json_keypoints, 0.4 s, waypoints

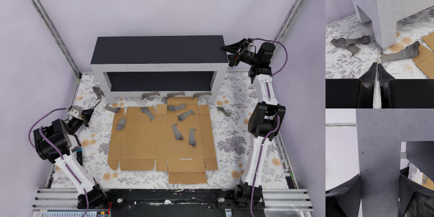R 614 -262 305, 59 81 1, 0 1 -100, 50. L 429 405 92, 87 -49 -1, -48 -87 -12, 2. Camera -113 9 977, 52 2 -85, 0 -100 -2
{"right": {"points": [543.6, -358.8, 304.0, 613.8, -261.8, 340.0, 614.2, -261.4, 270.0]}, "left": {"points": [324.3, 463.4, 92.6, 423.8, 395.5, 90.4, 434.4, 414.4, 93.0]}}

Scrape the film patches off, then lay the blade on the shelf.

{"right": {"points": [544.1, -359.2, 300.9, 613.2, -261.2, 315.2, 613.1, -261.1, 286.9]}, "left": {"points": [348.9, 428.5, 104.3, 427.6, 337.3, 101.5, 441.2, 351.1, 106.3]}}
